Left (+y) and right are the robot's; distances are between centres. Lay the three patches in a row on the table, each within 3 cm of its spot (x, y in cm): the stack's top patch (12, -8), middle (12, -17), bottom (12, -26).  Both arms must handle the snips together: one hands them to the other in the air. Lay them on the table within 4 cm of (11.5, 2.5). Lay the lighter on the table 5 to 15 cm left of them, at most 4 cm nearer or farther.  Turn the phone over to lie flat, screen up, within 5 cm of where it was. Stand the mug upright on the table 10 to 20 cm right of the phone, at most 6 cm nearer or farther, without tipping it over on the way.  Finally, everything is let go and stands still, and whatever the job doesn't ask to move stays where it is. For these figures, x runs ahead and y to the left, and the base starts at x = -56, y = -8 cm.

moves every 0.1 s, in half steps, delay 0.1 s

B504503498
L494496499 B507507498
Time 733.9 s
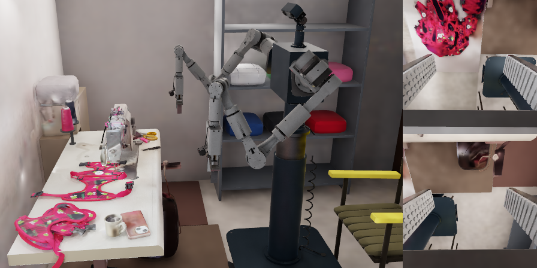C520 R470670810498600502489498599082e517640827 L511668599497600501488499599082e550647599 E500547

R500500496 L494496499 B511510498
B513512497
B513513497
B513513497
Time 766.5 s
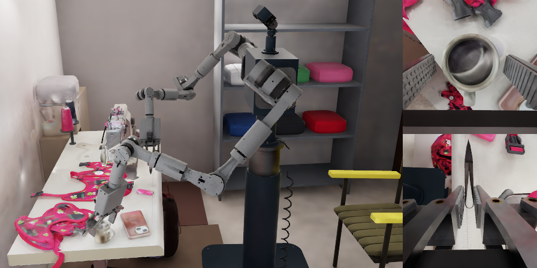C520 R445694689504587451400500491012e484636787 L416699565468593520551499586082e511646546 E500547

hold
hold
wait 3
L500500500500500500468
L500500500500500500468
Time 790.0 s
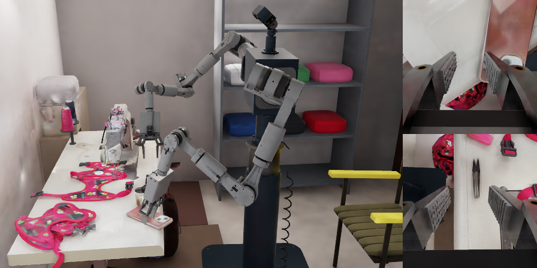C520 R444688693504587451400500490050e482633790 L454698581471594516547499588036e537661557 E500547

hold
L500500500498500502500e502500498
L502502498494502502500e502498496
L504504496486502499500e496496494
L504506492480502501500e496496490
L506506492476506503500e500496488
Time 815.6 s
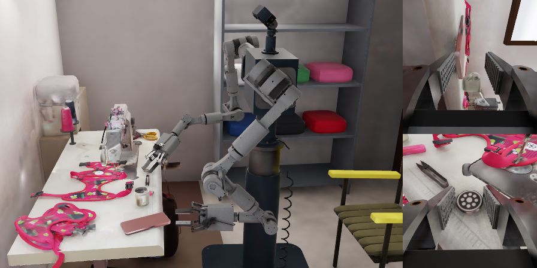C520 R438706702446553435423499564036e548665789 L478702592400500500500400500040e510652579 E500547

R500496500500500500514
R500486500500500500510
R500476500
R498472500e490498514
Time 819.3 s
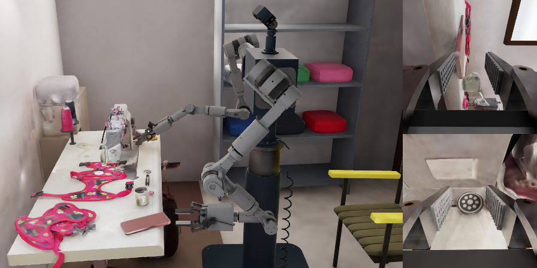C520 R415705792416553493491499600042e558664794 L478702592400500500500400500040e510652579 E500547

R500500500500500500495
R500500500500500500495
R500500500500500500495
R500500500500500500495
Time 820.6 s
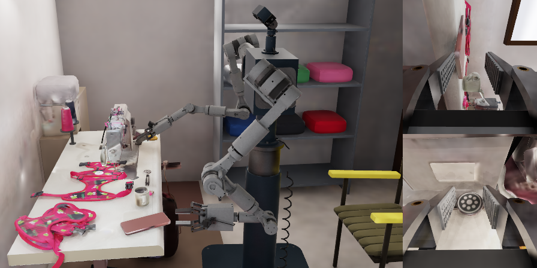C520 R415703791416553492490499600035e558664794 L478702592400500500500400500040e510652579 E500547

R512478502
R506490500
R502498500
hold
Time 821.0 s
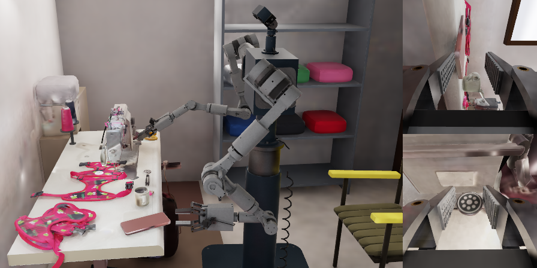C520 R417700792415553492490499600035e560664794 L478702592400500500500400500040e510652579 E500547

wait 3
R503502468500494500500e502500500
R512506386500476498500e502500494
R529508299500456498500e500502486
R553500250500446500500e503502482
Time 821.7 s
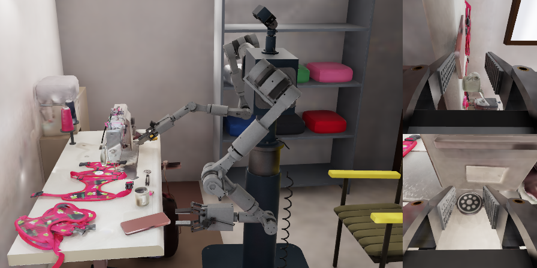C520 R419701775418554482478498597035e560664794 L478702592400500500500400500040e510652579 E500547

R573486248498446500500e503500482
R577480291498454502500e500500486
R554482372498470502500e500500492
R522492453500488500500e500500496
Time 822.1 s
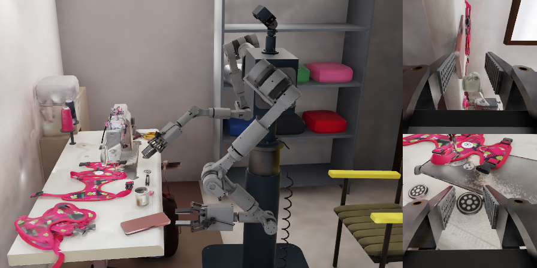C520 R434699727430553453444500583035e561664790 L478702592400500500500400500040e510652579 E500547

R502498492
hold
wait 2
R498514500e502498504
R498546500e504498510
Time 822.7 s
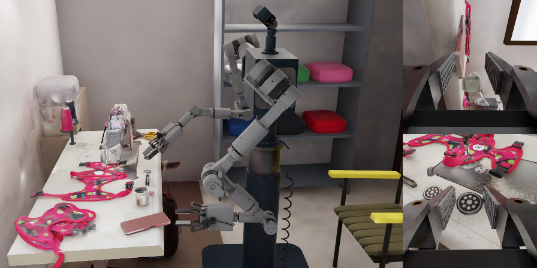C520 R435699724431553451442499581035e561664790 L478702592400500500500400500040e510652579 E500547

R502554500e504498510
R504530502e504498506
R502506500
hold
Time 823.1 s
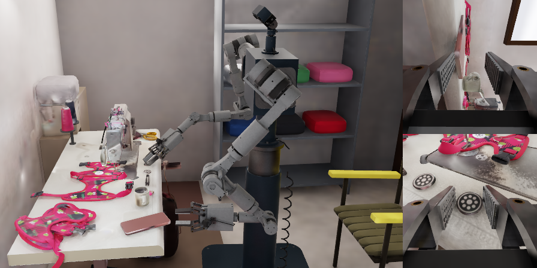C520 R435706724431554451442499581035e561664791 L478702592400500500500400500040e510652579 E500547

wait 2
R500498500500500500515
R500496500500500500515
R500486500500500500511
R500476500
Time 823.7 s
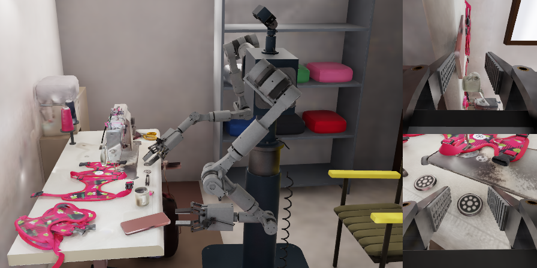C520 R435705723431553451442499581049e561664791 L478702592400500500500400500040e510652579 E500547

R498470500e496498510
R498472500e494498514
R500480500
R500490500
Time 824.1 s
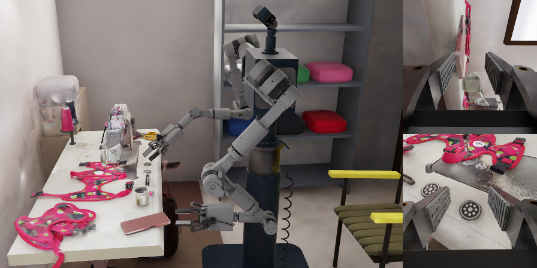C520 R435699723431554451442499581049e560664792 L478702592400500500500400500040e510652579 E500547

hold
hold
hold
R487506540500510500500e504498510
R455518641500532496500e509492532
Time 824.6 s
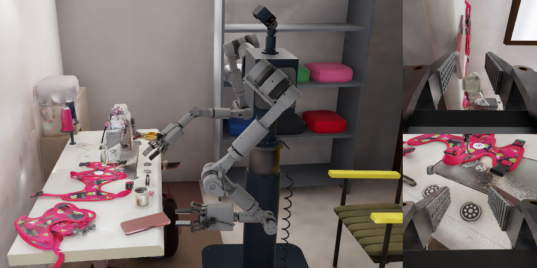C520 R434698726429553453444500583049e560663795 L478702592400500500500400500040e510652579 E500547

R433518746502554494500e510486556
R433500796504564500500e511480570
R452478772502556504500e512480564
R475476679502536504500e506486542
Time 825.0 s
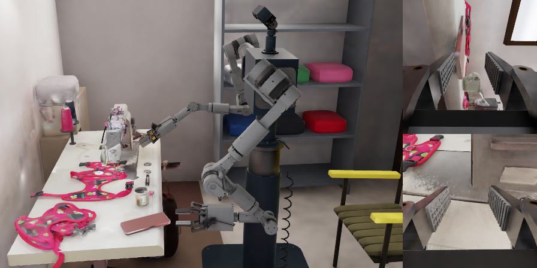C520 R421700776418554482479500598049e561661803 L478702592400500499500400500040e510652579 E500547

R493488568502514504500e503494518
R500498508
hold
hold
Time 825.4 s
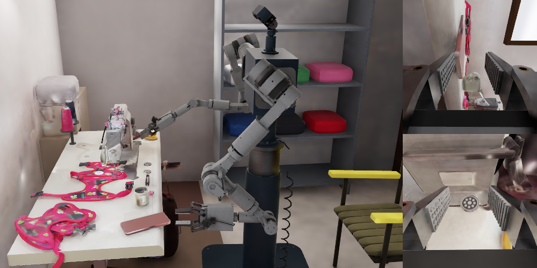C520 R419697792415552493491499600049e561659808 L478702592400500500500400500040e510652579 E500547

hold
R488518500e488500502
R466550499e466504501
R464558499e462504499
R482526497e480502499
R496504498
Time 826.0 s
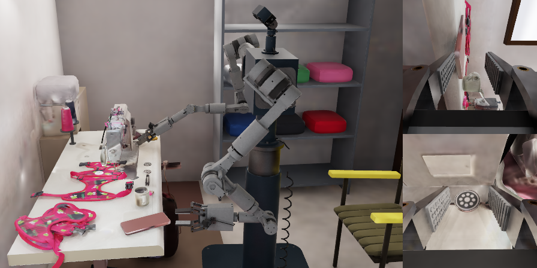C520 R415706792415553493491499600049e558660808 L478702592400500500500400500040e510652579 E500547

hold
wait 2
R500500500500500500495
R500500500500500500495
R500500500500500500495
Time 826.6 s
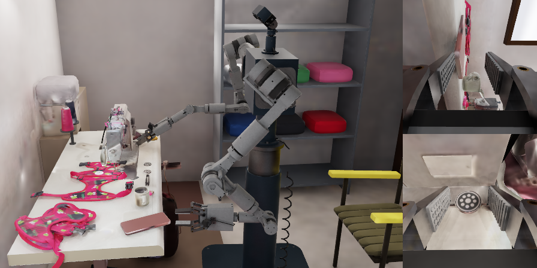C520 R414706792415553493491499600046e557660808 L478702592400500500500400500040e510652579 E500547

R500500500500500500495
R500500500500500498495
R500500500500500498495
R500498500500500500495
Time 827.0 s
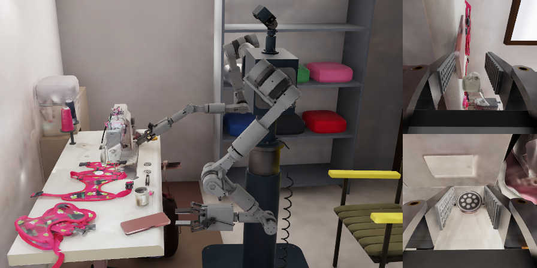C520 R414706792416553492491500600038e557660808 L478702592400500500500400500040e510652579 E500547

R500500500500500500495
R500500500500500500495
R500500500500500500495
R500500500500500500495
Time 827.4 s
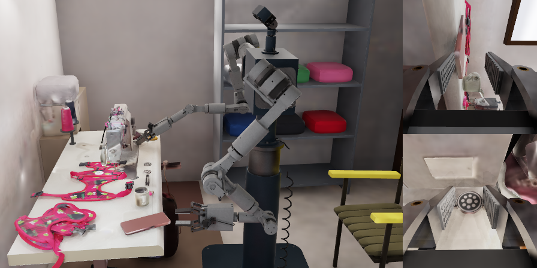C520 R414706792415553492491499600035e557660808 L478702592400500500500400500040e510652579 E500547

R500500500500500500508
hold
hold
hold
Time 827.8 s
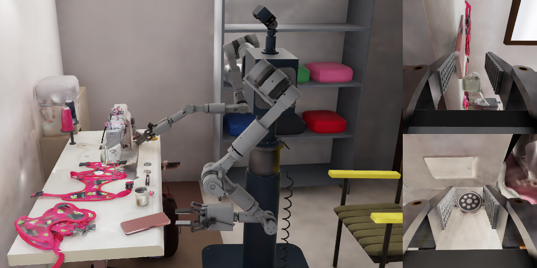C520 R414706792415553492491499600035e558660808 L478702592400500500500400500040e510652579 E500547

R506490500
R512480500
R512474500
R512478502
R506488502
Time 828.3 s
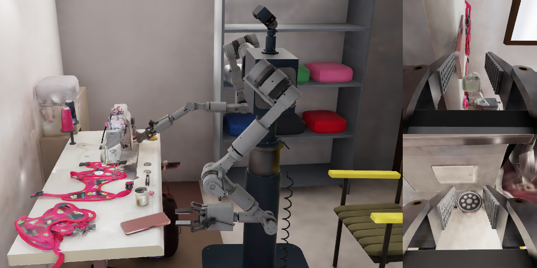C520 R416701792415553492490499600035e559659808 L478702592400500500500400500040e510652579 E500547

hold
hold
hold
R503500468500490500500e498496510
R514500392502466500500e491488530
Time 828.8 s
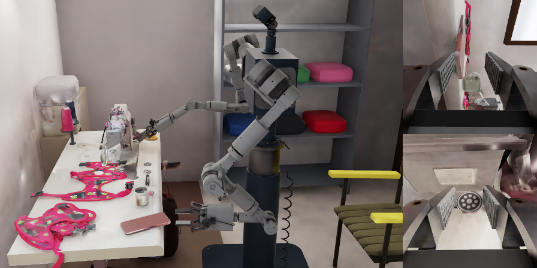C520 R417701789416553490488499599035e559658810 L478702592400500500500400500040e510652579 E500547

R540500323502444500500e486478550
R571504304500436500500e482472557
R584506335500444500500e482470553
R563508400500466498500e487480536
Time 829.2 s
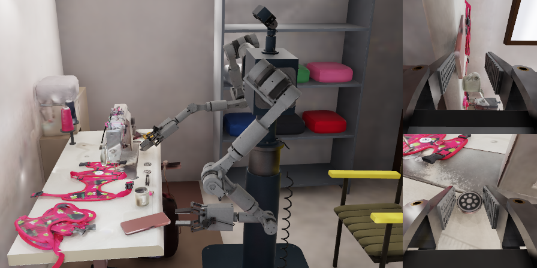C520 R428702755426553459451499587035e557655818 L478702592400500500500400500040e510652579 E500547

R525504465500486498500e494492514
R504498496
hold
hold
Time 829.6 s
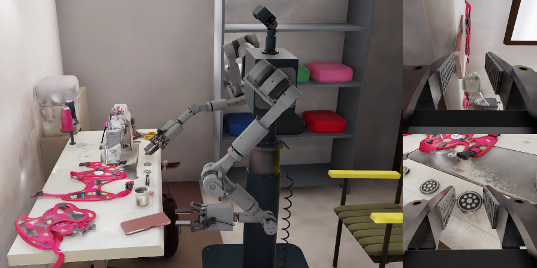C520 R434702746431553451442499581035e556653821 L478702592400500500500400500040e510652579 E500547

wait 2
R500508498e500500498
R500522500e498500498
R500526500e498500500
R500514500e498500500
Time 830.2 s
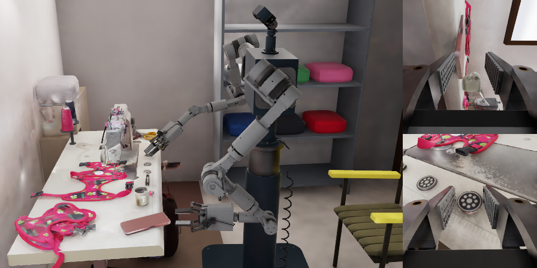C520 R434706746431553451442499581035e555653821 L478702592400500500500400500040e510652579 E500547

hold
hold
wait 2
R500500500500500500515
R500500500500500500515
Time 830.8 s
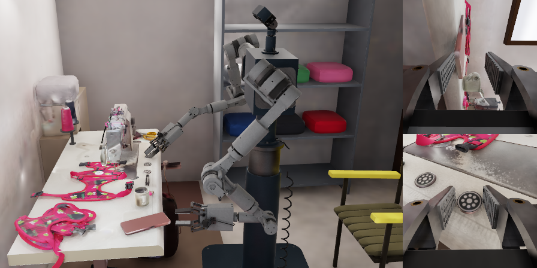C520 R434706746431553451442499581037e555653821 L478702592400500500500400500040e510652579 E500547

R500498500500500500511
hold
hold
hold
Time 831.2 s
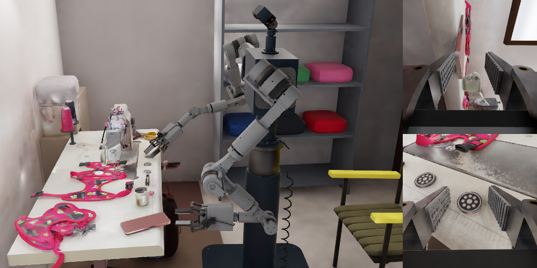C520 R434706746431553451442499581049e555653821 L478702592400500500500400500040e510652579 E500547

hold
R502488500
R504476500
R506472500
R504480502
R506482500
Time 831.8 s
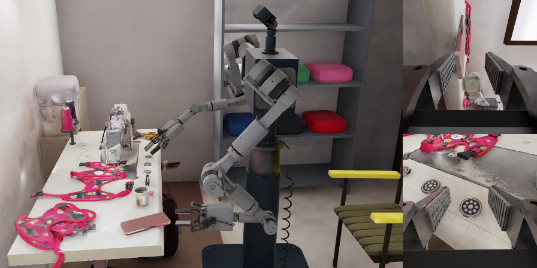C520 R434701746431553451442499581049e556653822 L478702592400500500500400500040e510652579 E500547

R512478500
R514476502
R512478502
R506490500
